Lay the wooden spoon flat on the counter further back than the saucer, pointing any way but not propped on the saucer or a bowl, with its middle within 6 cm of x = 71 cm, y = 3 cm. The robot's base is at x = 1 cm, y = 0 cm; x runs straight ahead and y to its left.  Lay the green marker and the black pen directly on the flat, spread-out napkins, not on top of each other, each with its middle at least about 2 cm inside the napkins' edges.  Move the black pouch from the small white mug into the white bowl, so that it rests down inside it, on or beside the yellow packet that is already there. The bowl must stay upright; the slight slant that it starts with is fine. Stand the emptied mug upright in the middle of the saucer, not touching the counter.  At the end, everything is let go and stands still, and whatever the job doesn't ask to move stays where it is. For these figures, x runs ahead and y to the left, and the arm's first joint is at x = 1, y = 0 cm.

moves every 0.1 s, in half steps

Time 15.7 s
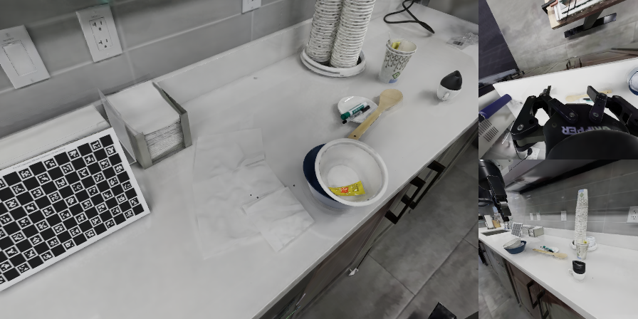C548 R645581387518597519411524461088e674506262

R479512508501506502500
R461524515499512502500
R419548530498530509488
R383570542497546513488
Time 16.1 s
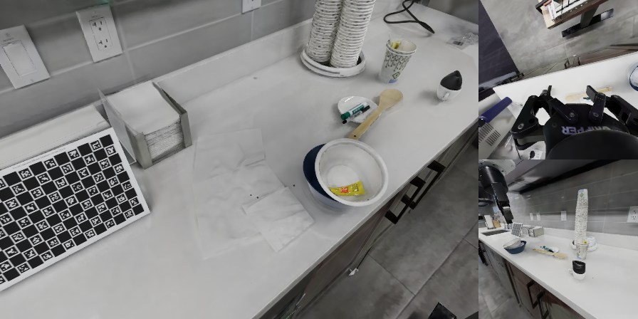C548 R640585388518597518408523469080e672504266

R363582554496562516479
R357588562495572518487
R360588565493578521477
R366588565491580521486
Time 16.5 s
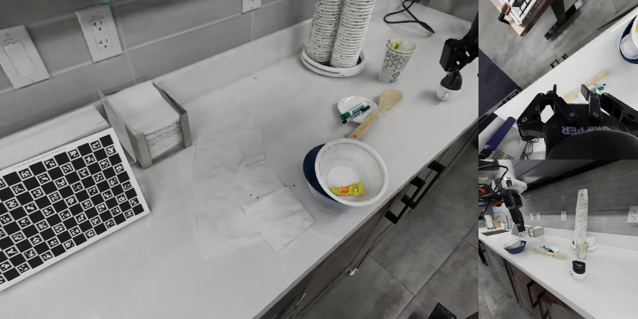C548 R620598393514598511401514502060e662500283

R373590566491582521479
R377592565493582521485
R376602563493582521492
R376612561493580521500
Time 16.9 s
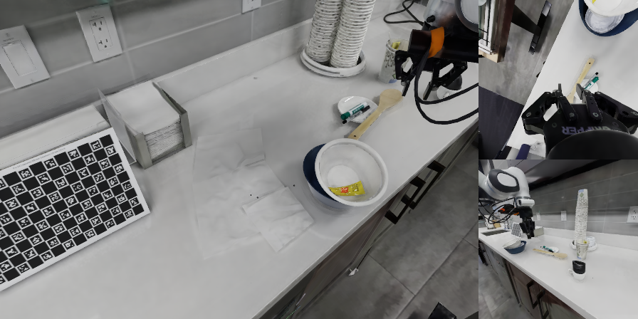C548 R602613400507600504409504542041e653501303

R389620555495568518500
R403624549494558516500
R431606537495538512500
R453586525496522507500
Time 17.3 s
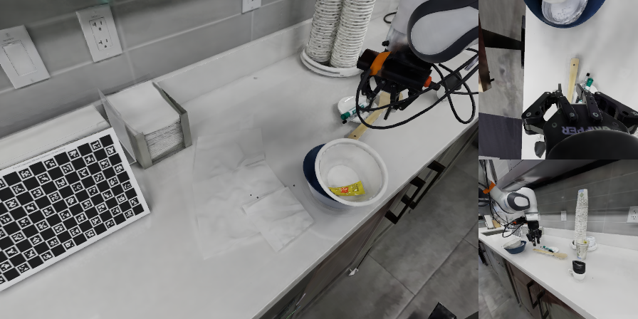C548 R590632405501600501423500564041e646505319

R470558519499512504500
R478536512499508504500
R484514510
R488502509
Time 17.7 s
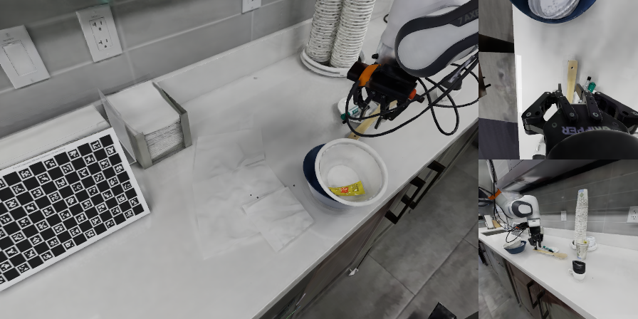C548 R588639406500600500425500566041e643508324

R490496509
R489494507
R491496506
R491496505
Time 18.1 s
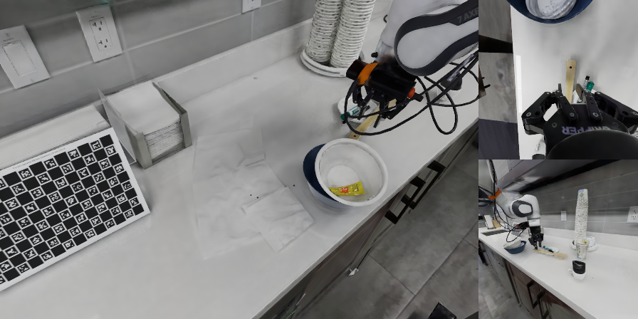C548 R587638407499600500425499567041e643508324

R494500502
R496500501
hold
hold
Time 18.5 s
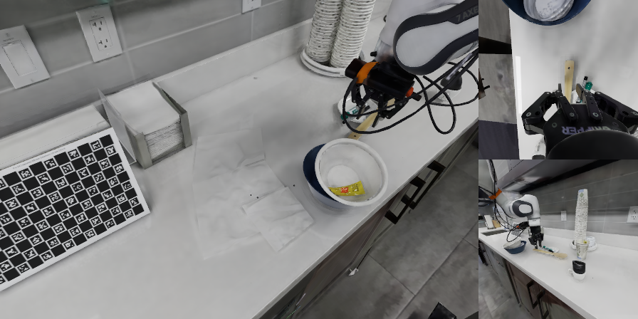C548 R587638407499600500426499567041e643509325

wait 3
R497518505
R492538508
R491548506
R493550506501500498500
R499534504
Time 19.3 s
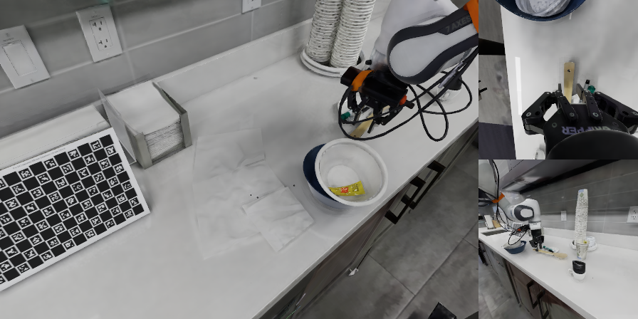C548 R585644407498600499426499568041e641510328

R501518504
R503502505503500497460
R506496507503500497460
R506494507503498497461
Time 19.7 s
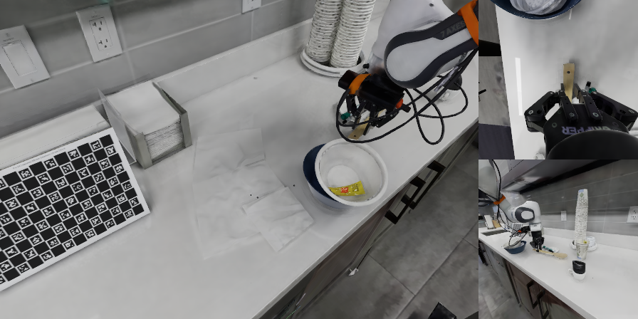C548 R585646408498600499427499568027e641511329

R507496504503498497470
R507496502501498498474
R504498501501498498474
R504498499501500498474
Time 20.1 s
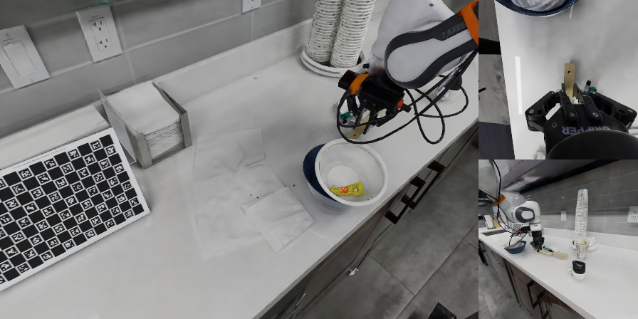C548 R585646408499600500426499568025e641511329

R502498499
hold
hold
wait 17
R501484498
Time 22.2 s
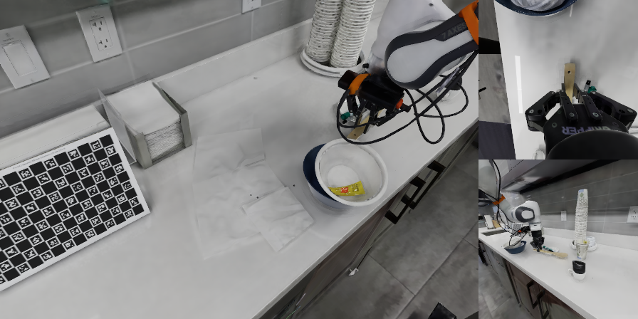C548 R586645408500600501426499568025e641511329

R501468498
R496432499500496500490
R490404501501492502490
R461402509499482502490
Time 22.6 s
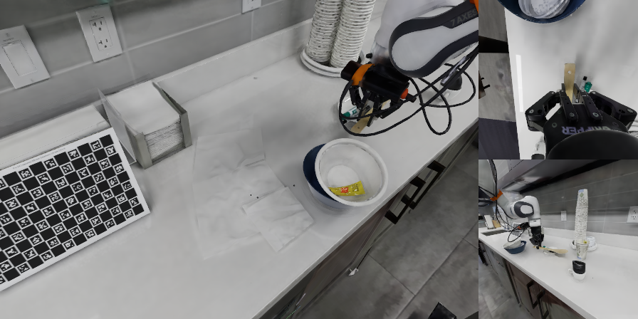C548 R586637408501600501426500567025e642509325

R433414512499472502490
R388456516497458505490
R356494518495448503490
R336526507495442503490
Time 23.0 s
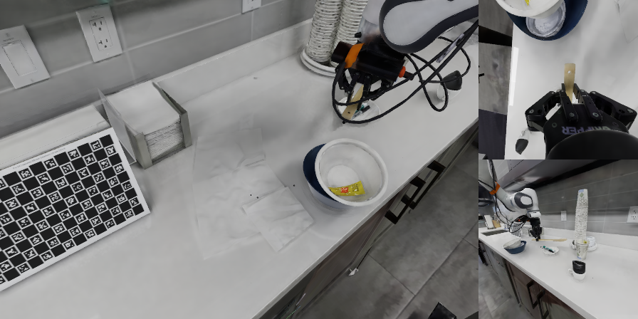C548 R572626409500600503414499551025e640509324

R326546500494442502490
R337564486494456502490
R349572477494468502490
R385586481494480502490
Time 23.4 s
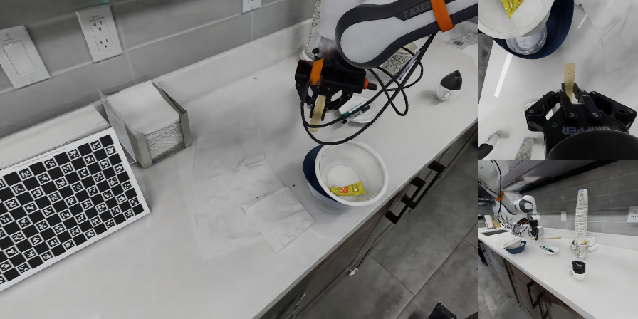C548 R550633403500600501405500532025e630516331

R415596492496490501490
R448590506
R465580516
R474562519
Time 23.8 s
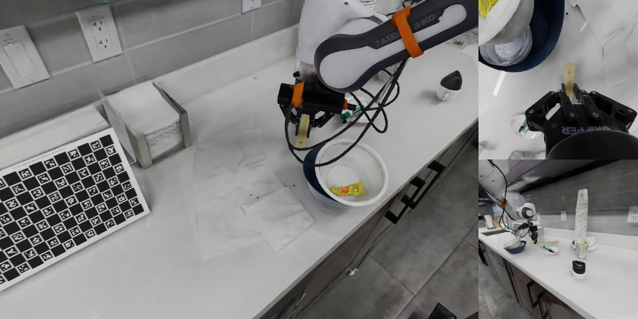C548 R544645401502600500404502529025e624522335

R479546520502500506490
R478530518502500506490
R479520516502500506490
R479514514502500506490
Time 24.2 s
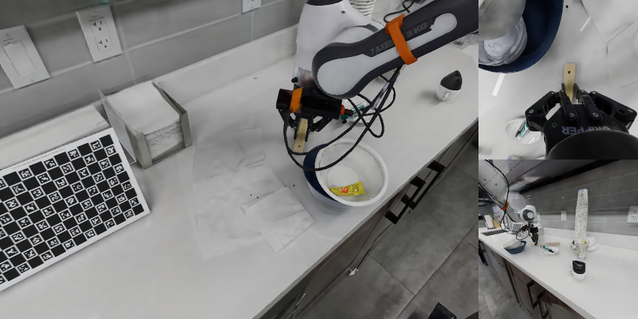C548 R544648401502600499404502529025e623524337

R481512513502500506490
R481514513502500506490
R481514513
R484514510
R489512507
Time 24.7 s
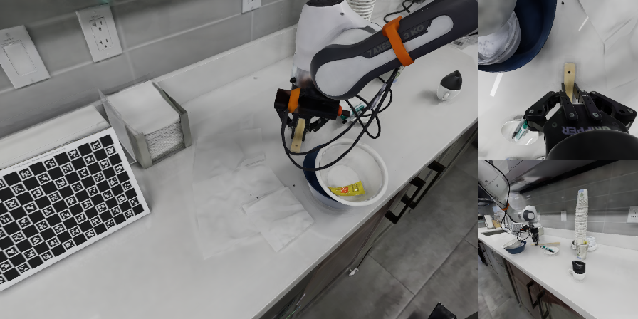C548 R542649403500600500404500529025e623525337

R493506504
R497502503
hold
R502496499
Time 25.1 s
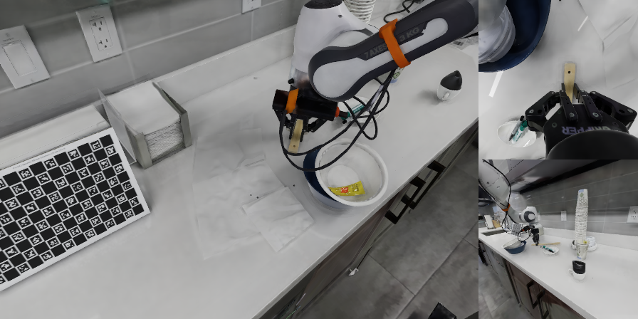C548 R541650403499600500404499529025e622526338

R501496498
R503498497
R503498497
R503498497
R503498497
R503498497
R503498497
R503498497
R503498497
R503498497
R503498497
R503498497
R503498497
R503498497500500500516
R503496495500500500516
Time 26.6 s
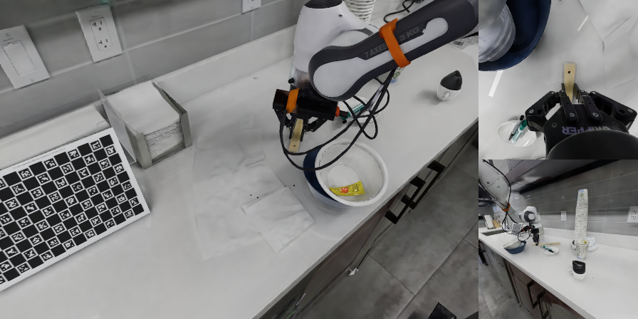C548 R541650404499600500404499529028e622526338

R503496495500500500516
R501496496498500501510
R501474498
R499452498
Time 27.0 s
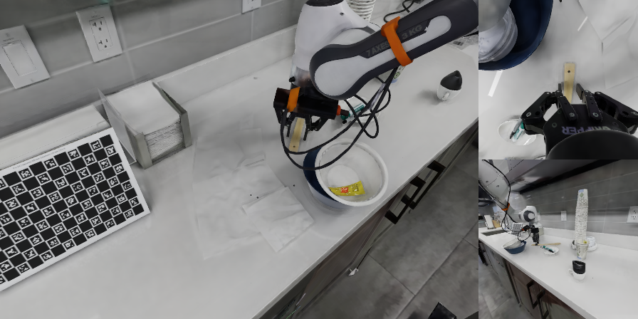C548 R541648404499600501404499528041e623525337

R517416502498518501500
R534384503498536499500
R565386509498558499493
R589400513498572499493
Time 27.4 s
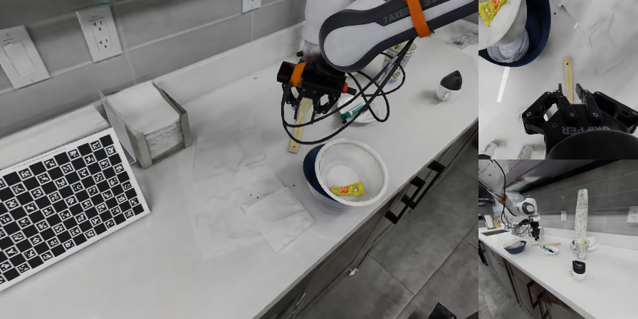C548 R546633406499600501410499544037e628519333

R619434519498576499494
R641460522498576499500
R634500520498554499500
R618528516498534501500
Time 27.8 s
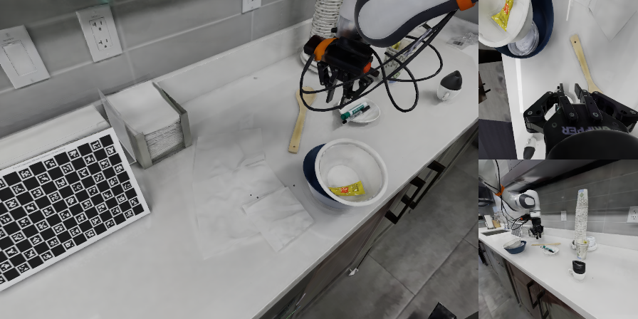C548 R566626410501600500428500570034e636512327

R574550507501518502500
R536562503501510504500
R508554500501506504500
R492544502
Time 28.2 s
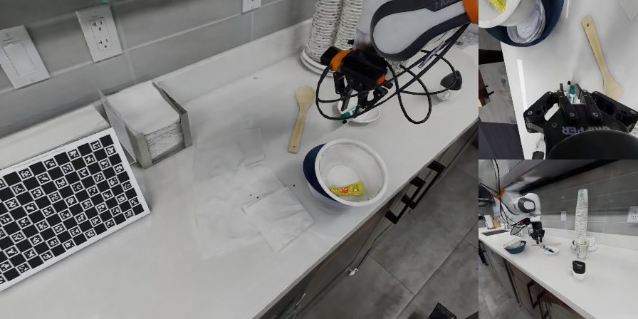C548 R575633410501600500432501573034e638511327

R488530508
R485520512
R485512512
R485510514
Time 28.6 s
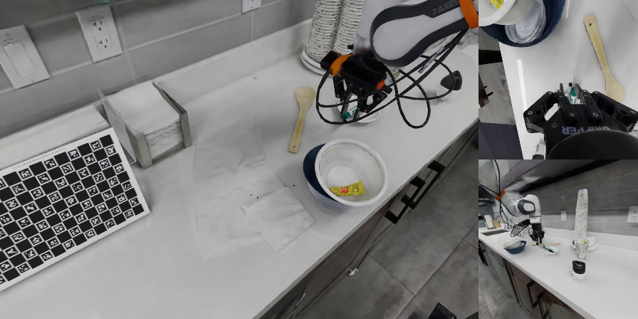C548 R575635409501600500432500573034e638511328

R485510514
R485510512
R487510512
R490508509
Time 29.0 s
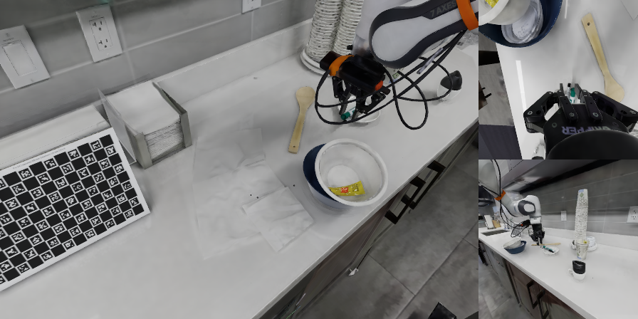C548 R574636410499600500432499574034e638512328

R492504508
R493500506
R495498503
hold
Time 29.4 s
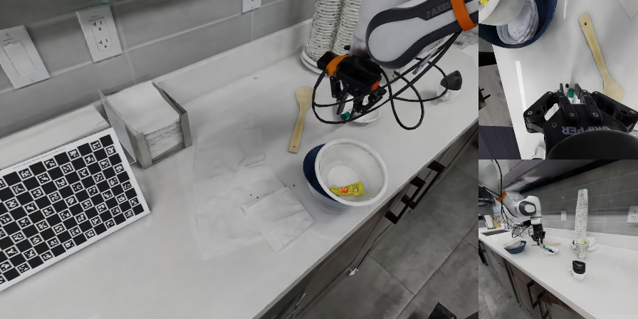C548 R573637411499600501433499574034e637512329

hold
hold
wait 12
R503516503
R505532505
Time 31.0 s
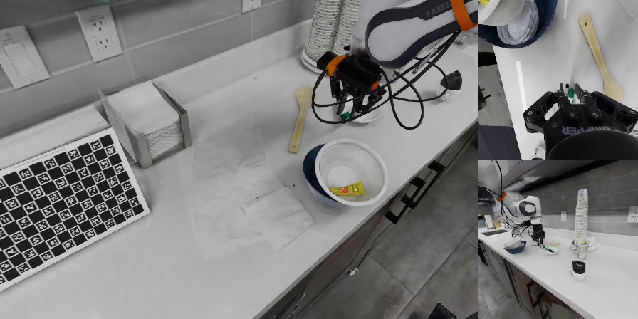C548 R573637411499600500433499574034e636513329

R505542505
R503546505
R502536506
R500524506
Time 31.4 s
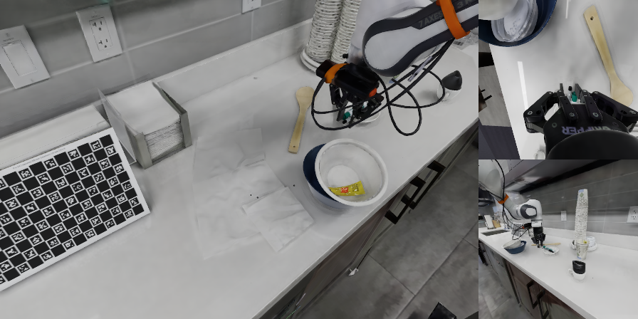C548 R574642411500600498434501575034e635514331

R498512507
R498504507
R498502507505498503466
R501502504504498501466
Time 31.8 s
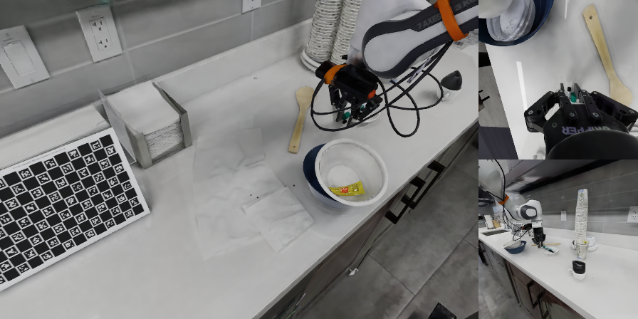C548 R574643411499600500434500575026e635514332

R502502501502498499469
R504500501502498499478
R502500501502498499488
R504498501502498499491
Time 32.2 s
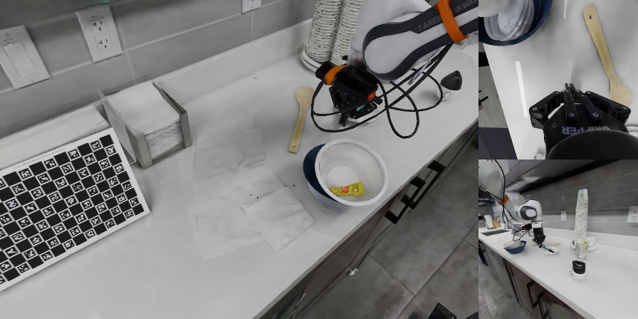C548 R574643411499600500433499575008e635514332

R504498501500498500491
R504498499499498498491
hold
hold
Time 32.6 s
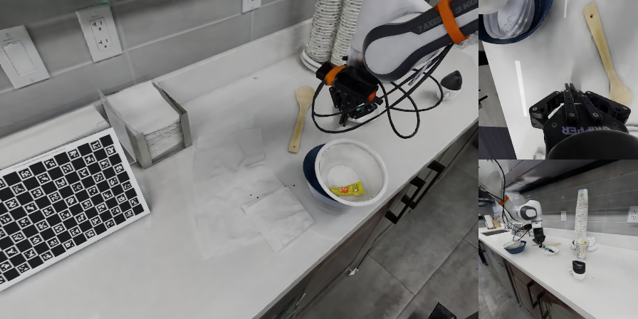C548 R574643412499600501433499574008e635514332

hold
hold
hold
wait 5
R500480500
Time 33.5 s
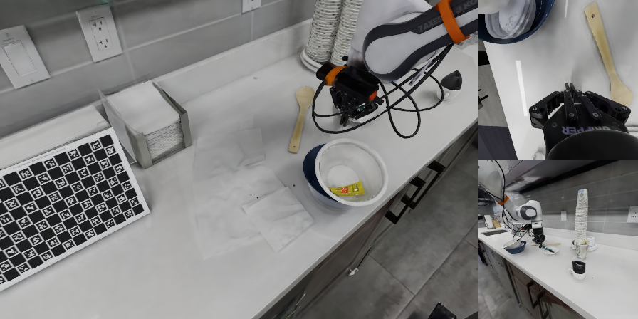C548 R574643411500600500433500574008e635514331

R498462501
R488430495
R475404490502496501492
R433406468502488501491
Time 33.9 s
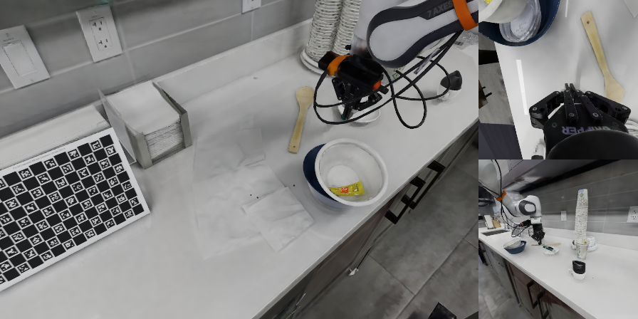C548 R573634411501600501432500573008e637512328

R394420444504480499491
R361454424504472499491
R345486416505468497491
R343508416507466496491
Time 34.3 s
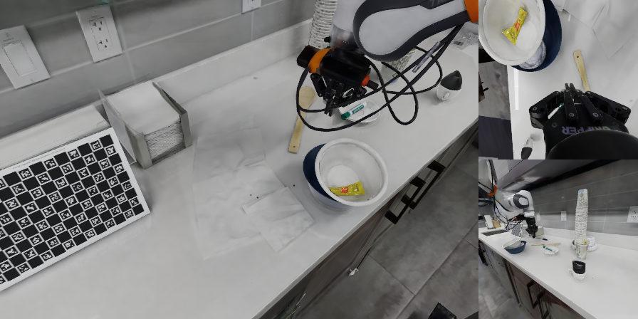C548 R555625398501600504421498561008e634510322

R341522419507464494491
R342528421507464494491
R341530419507464494491
R344530414505468497491
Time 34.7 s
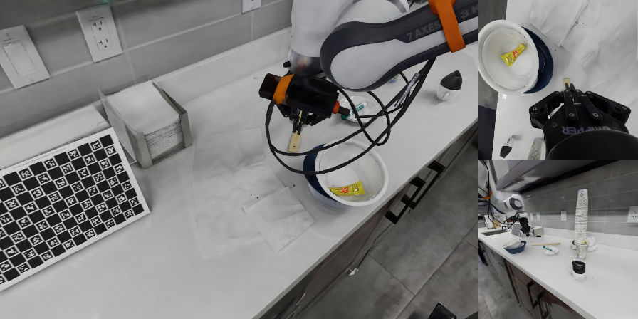C548 R533626383503600509409499542008e626513321

R346530407505470497491
R351530400503478497491
R353530395502484499491
R355538392500492500491
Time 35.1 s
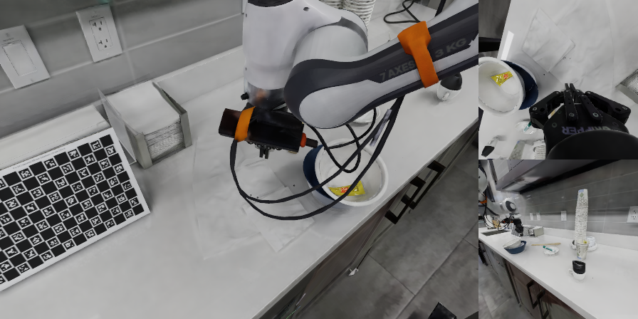C548 R514629365503599512404499528008e616519319

R357548392
R374570408
R390590424
R422594457498506501491
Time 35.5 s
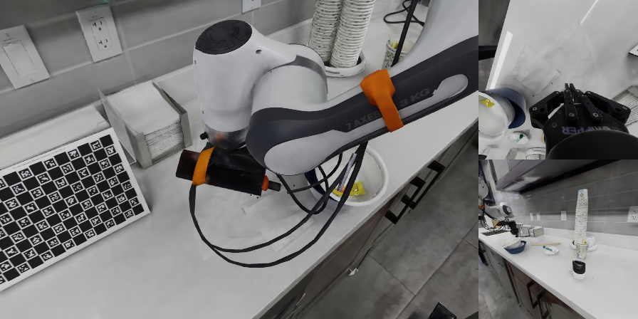C548 R499636349503599513403500526008e605526317

R446590484498508501491
R463570502499508502491
R470552510499506504491
R471532508500506506491
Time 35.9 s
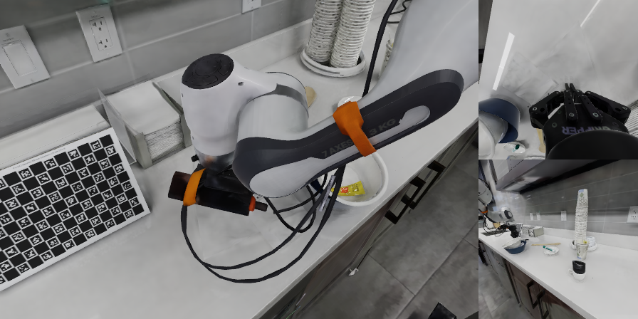C548 R496645348506599512404502527008e600532318

R470520504500504506491
R471516502500504506491
R473514501500504506492
R475516500500504506492
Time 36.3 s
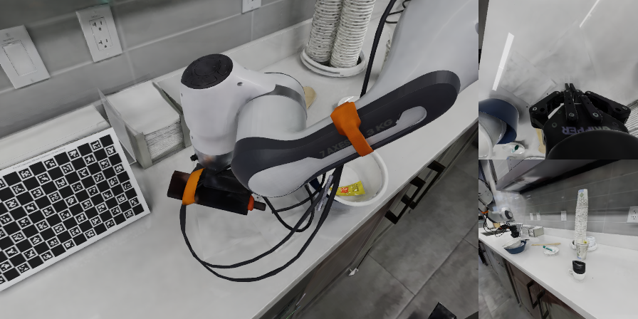C548 R496645348505599512404502527008e600533319

R475518500500504506492
R479518499
R485514500
R492508500
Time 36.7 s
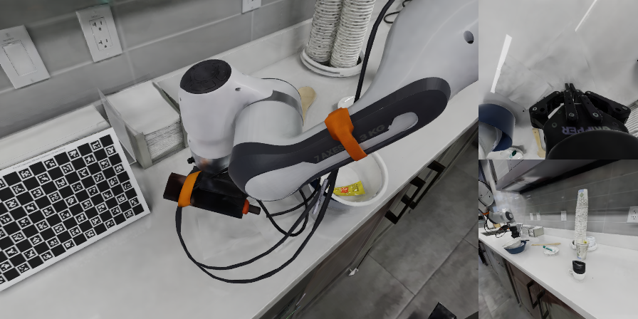C548 R493648348503599511404500528008e599535319

R496500501
R499496502
R501494502
R502496499
